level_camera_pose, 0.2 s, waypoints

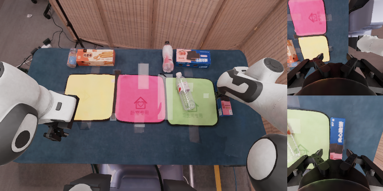R 449 783 277, -1 100 -1, 100 1 2, 85. L -269 546 101, -1 100 -5, -9 -5 -99, 85. Camera 842, 0 94 34, 100 0 0
R612696319499600499600501502085 L433637275499600495491495401085

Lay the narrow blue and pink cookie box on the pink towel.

R614704322499600500600501502085
